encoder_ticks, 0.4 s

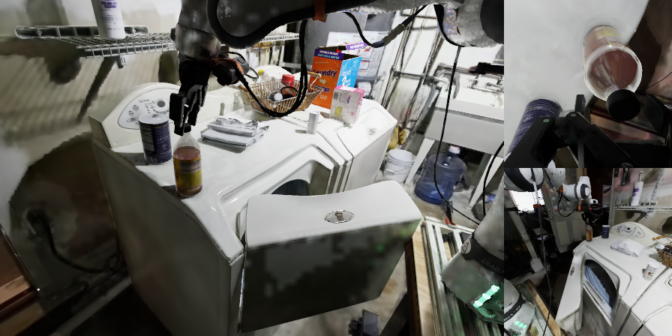R joints -1 26 16 -80 -7 119 5, 730 153 177, 20 5 -98, -20 98 1, 59. Camera 355 615 427, 34 -78 -52, -90 -43 7
2041,2345,2228,1133,1964,3398,2100,59

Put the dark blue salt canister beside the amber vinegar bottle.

2041,2342,2228,1132,1961,3391,2102,58
